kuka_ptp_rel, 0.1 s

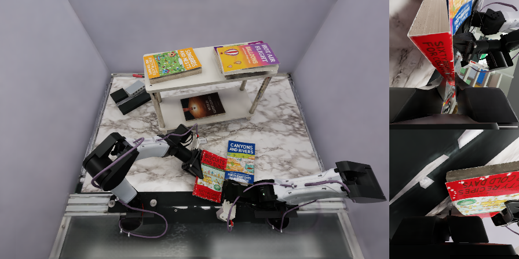R joints 87 60 14 -11 12 -75, 72 -91 13, 21 52 -83, 29 77 56, 0. L joints -42 95 41 -10 58 -33, 103 11 74, -41 -78 -47, -17 -45 88, 20. Camera -110 43 851, 49 -1 -87, -1 -100 0

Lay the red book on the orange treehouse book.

L: PTP_REL {A1 0.37, A2 -0.93, A3 0.38, A4 -1.22, A5 1.01, A6 0.18}
L: GRIP(0.0)
